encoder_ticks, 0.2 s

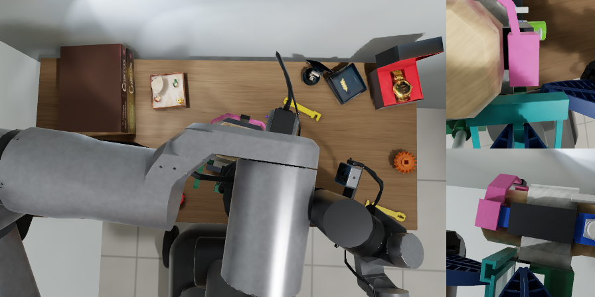R joints 22 -21 2 -111 -134 61 -118, 266 -76 282, 51 81 29, 23 20 -95, 0. L joints -111 37 -68 -107 106 87 7, 261 -40 326, 3 -5 -100, -24 -97 4, 8. Camera 292 5 858, 6 4 -100, 1 -100 -4
2303,1812,2071,782,524,2747,703,0,789,2468,1269,833,3249,3035,2127,8

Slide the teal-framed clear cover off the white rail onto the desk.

2317,1798,2103,766,499,2707,747,0,797,2477,1271,823,3247,3030,2139,0
